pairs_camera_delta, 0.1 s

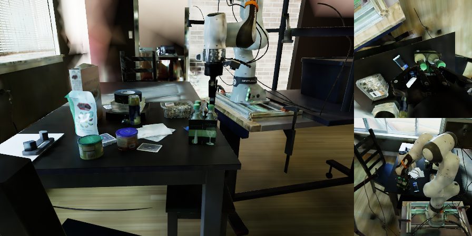R 150 -65 959, 1 95 31, -21 30 -93, 26. Camera 402, 0 -95 -32

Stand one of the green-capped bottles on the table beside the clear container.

position x=+2 y=-56 z=-15 rotation rx=+0.2 ry=-0.9 rz=+0.1 grip=-26
